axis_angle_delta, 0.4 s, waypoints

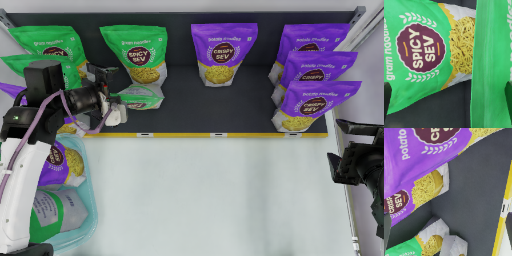R 352 -349 328, 69 -20 -69, -71 -2 -70, 84. L 494 191 302, 52 -68 -52, -70 2 -71, 85. Camera 181 -22 902, 32 2 -95, 2 -100 -1

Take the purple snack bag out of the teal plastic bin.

right rotation: 0.04 0.91 0.42 0.1; gripper: 8.6
left position: 8.0 1.8 -1.5; rotation: 0.15 -0.93 0.34 14.5; gripper: 8.6
